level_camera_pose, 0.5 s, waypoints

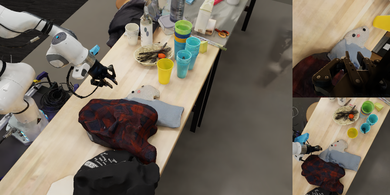R -162 985 864, 56 83 1, 80 -54 26, 28. Camera 1118, 0 78 62, 100 0 0
R459746466556583501580446526028

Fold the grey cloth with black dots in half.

R464764470568572488571431488028
